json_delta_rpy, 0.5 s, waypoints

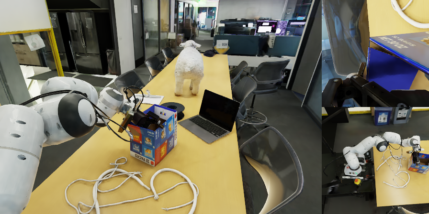R 736 -23 172, -3 -85 -53, 5 53 -85, 88. Camera -7 -272 706, 85 27 -44, 30 -95 -1

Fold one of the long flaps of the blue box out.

{"arm": {"position": {"x": 8.9, "y": 5.9, "z": 7.4}, "rotation": {"roll": -0.6, "pitch": -1.3, "yaw": 0.6}}}
